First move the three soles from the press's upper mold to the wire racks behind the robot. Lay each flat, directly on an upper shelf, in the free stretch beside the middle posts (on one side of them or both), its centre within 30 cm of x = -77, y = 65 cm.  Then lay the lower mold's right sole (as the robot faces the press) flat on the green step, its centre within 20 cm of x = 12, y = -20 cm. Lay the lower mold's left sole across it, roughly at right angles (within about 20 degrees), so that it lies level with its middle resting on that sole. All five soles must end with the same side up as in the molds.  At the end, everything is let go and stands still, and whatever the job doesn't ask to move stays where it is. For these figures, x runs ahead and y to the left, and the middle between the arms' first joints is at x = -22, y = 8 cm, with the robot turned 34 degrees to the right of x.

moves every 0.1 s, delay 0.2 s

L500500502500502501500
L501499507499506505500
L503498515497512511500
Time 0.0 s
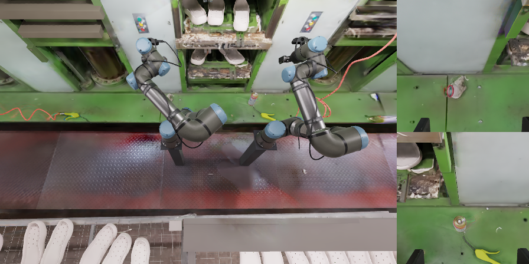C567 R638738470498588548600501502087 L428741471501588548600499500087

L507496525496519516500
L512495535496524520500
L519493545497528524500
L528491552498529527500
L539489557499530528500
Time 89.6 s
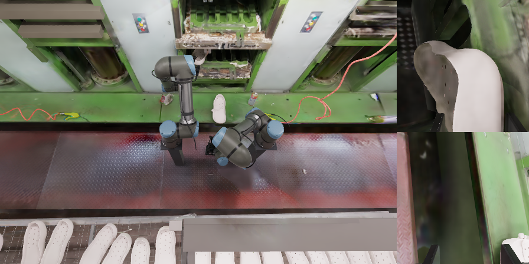C567 R521892394471557577512422562061 L488815548530543585481590461061

L501500500500500500460
L501500500500500500460
L500500500500500500460
L500500500500500500460
L500500500500500500460
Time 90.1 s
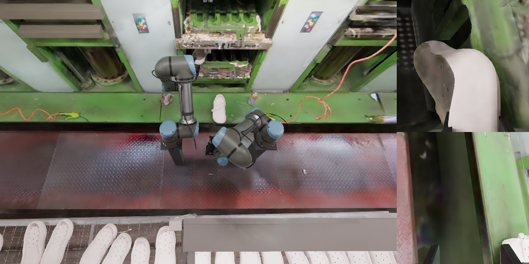C567 R521892394471557577512422562061 L488815548530543585481590461043

L500500500500500500460
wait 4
L500494500
L500488500
L500488500
L500487500
L500486500
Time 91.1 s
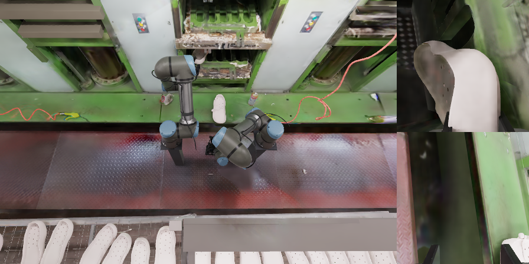C567 R521892394471557577512422562061 L488813548530543585481590461043

L500481500
L500481500
L500481500
L500487499
L500493499
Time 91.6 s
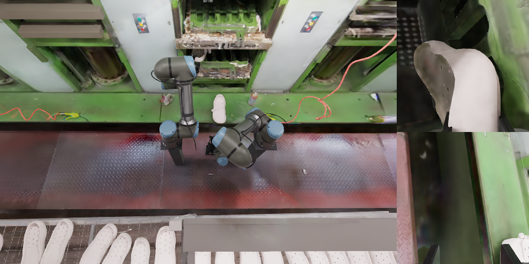C567 R521892394471557577512422562061 L488806548530544585481590460043

hold
hold
hold
hold
hold
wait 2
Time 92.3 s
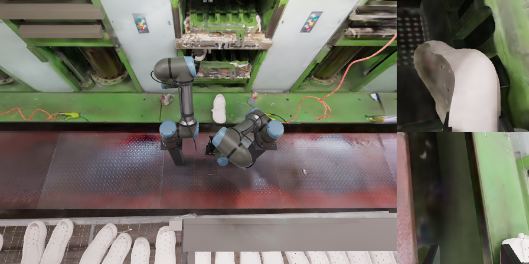C567 R521892394471557577512422562061 L489805547530543585481590461043

hold
L506500495500502501490
L522498481499508503490
L546495460499517506490
L566492436499526508490
L579490415500533509490
L583489398501537508490
L582488386503538507490
L574488381504537504490
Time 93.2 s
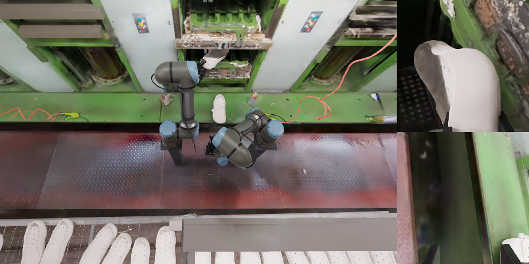C567 R521892394471557577512422562061 L516801517555548568457586473043

L563489384505535502490
L549491396505530500490
L535493417505523500490
L521495447504514499490
L509498476502507500490
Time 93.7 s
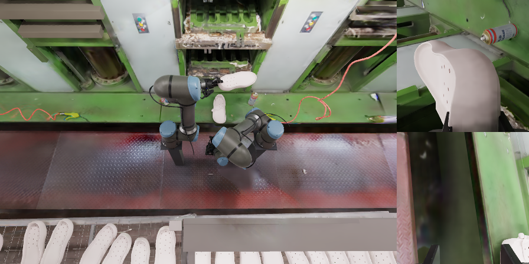C567 R521892394471557577512422562061 L542796468581547536448586505042

L503500494
hold
hold
hold
hold
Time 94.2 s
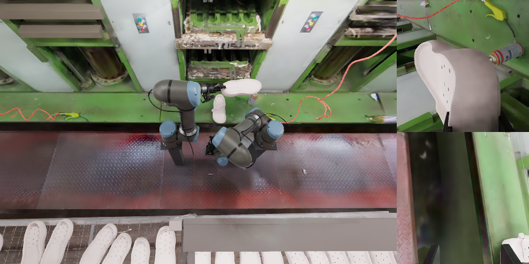C567 R521892394471557577512422562061 L544796462583546532449585510042

L499504503
L496514511498501501490
L492529523497502502490
L486546534495504504490
L481561540495505504490
L476573543494506503490
L472583541493506501490
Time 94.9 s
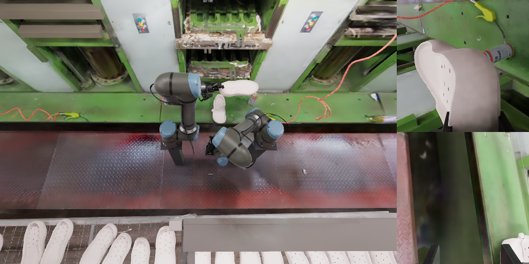C567 R521892394471557577512422562061 L540810472582551526446584508042

L468591536493506499490
L466596529494506498490
L466597520494505496490
L468593512495504494490
L471587503495502493490
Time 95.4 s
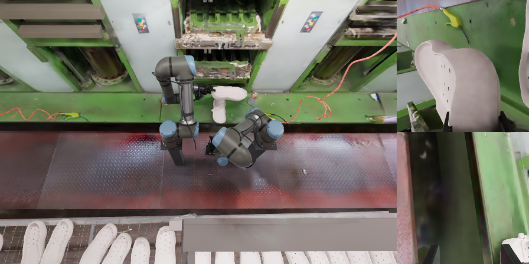C567 R521892394471557577512422562061 L526850488584552513447585505042

L476577498497501493490
L481564494497501494490
L487548493499500495490
L492530494499500496490
L497514497
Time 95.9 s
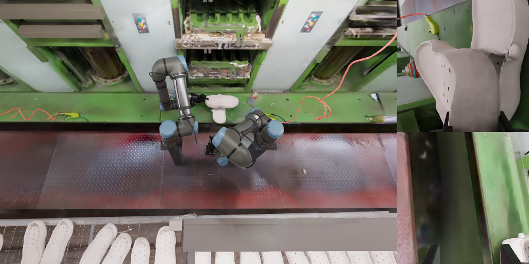C567 R521892394471557577512422562061 L516883488589544508455589501042

L499503500
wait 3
L499506499
L497516497500498500490
L496521497
L497514498
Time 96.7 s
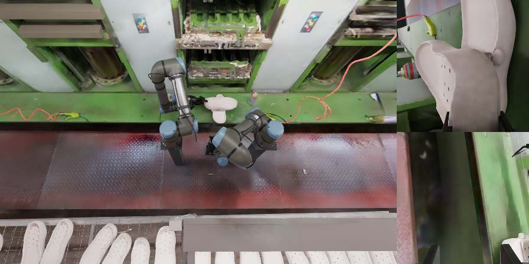C567 R521892394471557577512422562061 L515888487590543509457590501042

L499505500
hold
hold
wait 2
L499500500499500499519
L499500500499500499519
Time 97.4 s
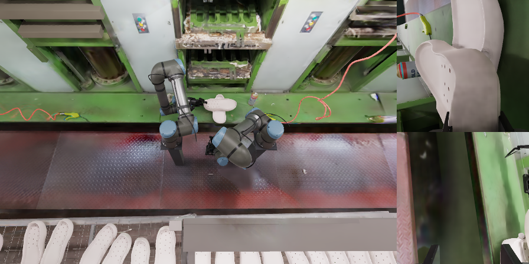C567 R521892394471557577512422562061 L514892486590543510457590500042

L500500500500500499519
L500499501501500500514
hold
hold
hold
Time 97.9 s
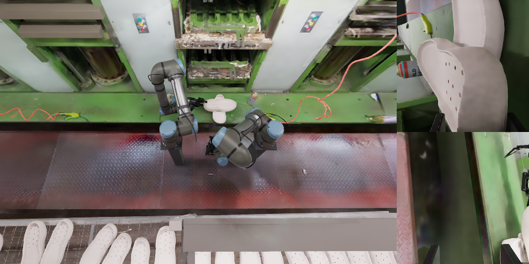C567 R521892394471557577512422562061 L514892487590542510458591500061

hold
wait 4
L495498499
L489495498
L485493498
L484493499
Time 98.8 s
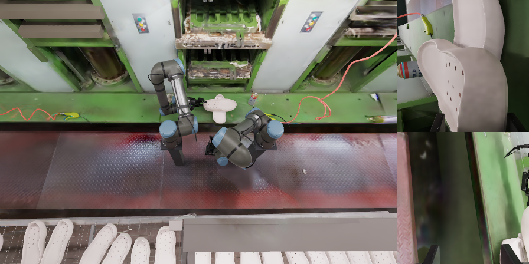C567 R521892394471557577512422562061 L513891486590542510458591500061

L487494499
L490490499
L494487499
L495484500
L496484500
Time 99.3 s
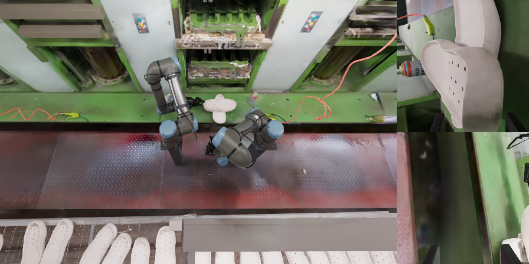C567 R521892394471557577512422562061 L508887485590542510458591500061

L496484500
L496484500
L496484500
L496484500
L497489500
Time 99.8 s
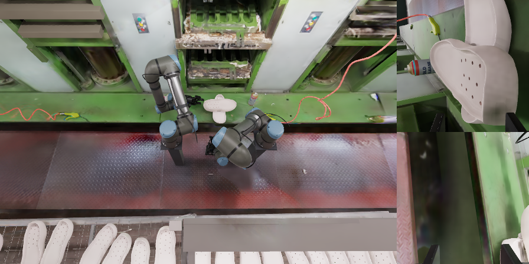C567 R521892394471557577512422562061 L506880485590542510458591500061

L498495500
hold
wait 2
L497487506
L492457518
L489428526
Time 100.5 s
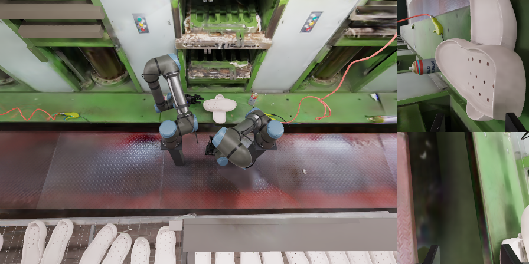C567 R521892394471557577512422562061 L505877486590542510458591500061

L491431521
L496462510
L499490503
hold
hold
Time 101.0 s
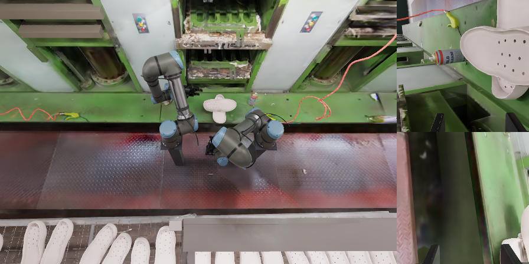C567 R521892394471557577512422562061 L502855493590542510458591500061

hold
hold
hold
hold
hold
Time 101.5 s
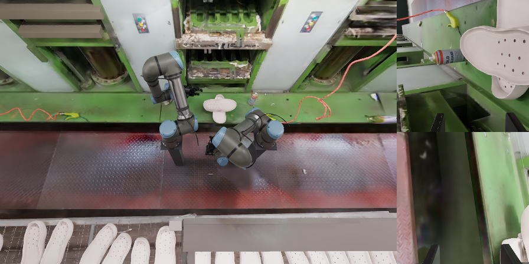C567 R521892394471557577512422562061 L502855493590542510458591500061

hold
hold
hold
hold
hold
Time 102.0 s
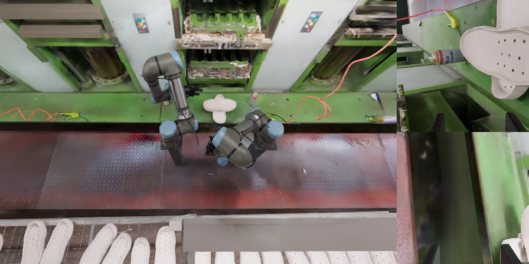C567 R521892394471557577512422562061 L502855493590542510458591500061

hold
hold
hold
hold
hold
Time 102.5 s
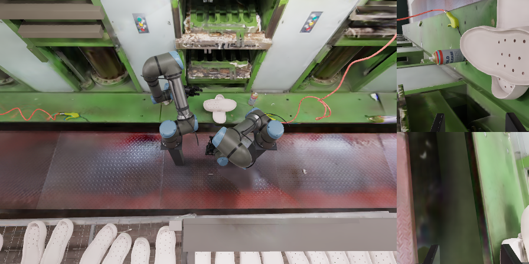C567 R521892394471557577512422562061 L502855493590542510458591500061

done
